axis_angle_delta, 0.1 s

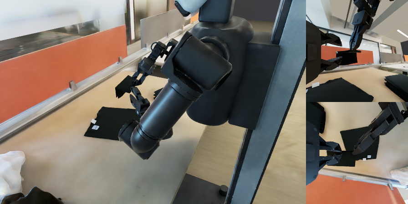R 460 -192 224, 54 12 -83, 81 18 56, 10. L 446 -131 203, 81 -55 19, 18 -7 -98, 45. Camera -107 714 730, 38 -77 -51, -90 -44 0

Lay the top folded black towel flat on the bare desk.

right position: 0.0 0.0 0.0; rotation: -0.39 0.66 -0.64 0.1; gripper: 0.0
left position: 0.7 -0.5 0.2; rotation: -0.44 0.61 0.66 0.2; gripper: 4.4
